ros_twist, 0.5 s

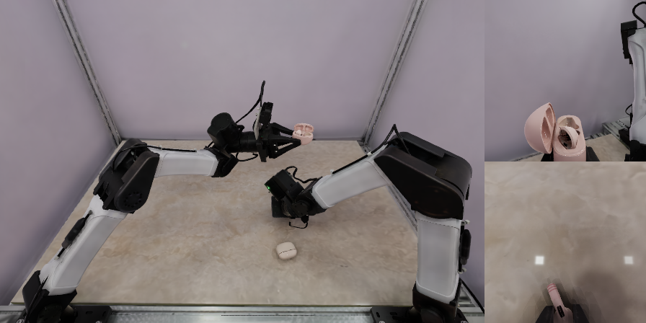R 345 -141 14, 65 3 -76, 4 -100 -1, 13. L 328 -142 294, -27 -93 25, -96 26 -10, 20. Camera -179 -11 642, 77 1 -64, 1 -100 -1

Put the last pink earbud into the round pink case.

right_twist: {linear: {x: -0.048, y: -0.027, z: 0.087}, angular: {x: -0.30, y: 0.07, z: 0.26}}
right_gripper: {position: 0.010}
left_twist: {linear: {x: 0.020, y: 0.002, z: -0.013}, angular: {x: 0.00, y: 0.00, z: -0.01}}
left_gripper: {position: 0.013}
